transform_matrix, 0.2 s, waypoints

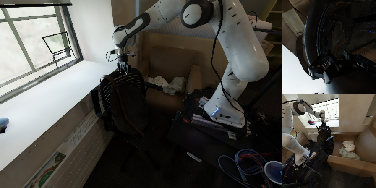R 673 115 149, -17 16 -97, -97 14 19, 55. Camera 117 689 620, 43 -63 -64, -82 -58 2
matrix: -0.162 -0.972 -0.169 0.673 -0.978 0.136 0.157 0.115 -0.130 0.191 -0.973 0.149; gripper: 0.055

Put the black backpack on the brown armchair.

matrix: -0.162 -0.975 -0.152 0.682 -0.977 0.136 0.165 0.101 -0.140 0.176 -0.974 0.112
